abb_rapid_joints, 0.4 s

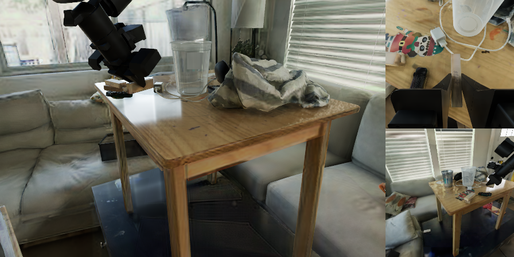R joints 13 100 57 -11 1 1, 415 91 51, 57 12 -81, 21 -98 0, 11. Camera 108 -440 182, 62 68 -39, 74 -68 -1
MoveAbsJ [12.6,99.7,56.8,-11.3,0.6,0.5], vmax, fine, tool0;
g_MoveTo 11.2;

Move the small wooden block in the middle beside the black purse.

MoveAbsJ [12.6,101.1,55.7,-8.8,0.3,0.1], vmax, fine, tool0;
g_MoveTo 0.0;
